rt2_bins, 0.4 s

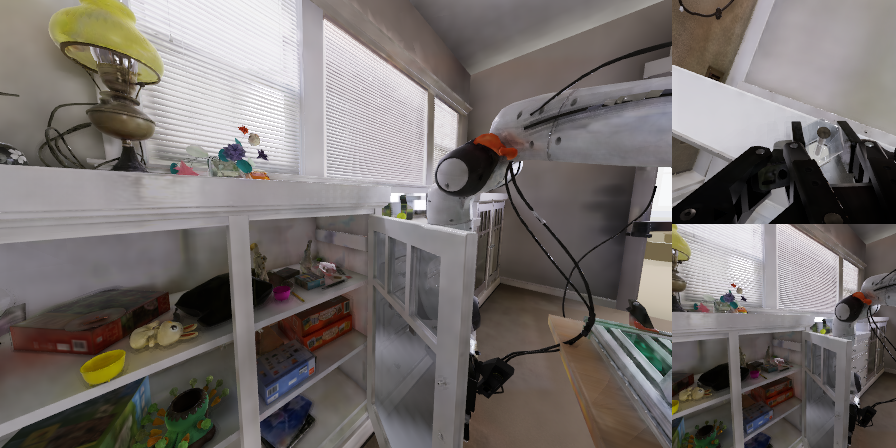R 292 -12 -539, -12 93 -35, -31 30 90, 29. Camera 266 453 -51, 59 -80 -11, -81 -59 -1

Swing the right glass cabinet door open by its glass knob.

0 128 128 128 128 128 128 235
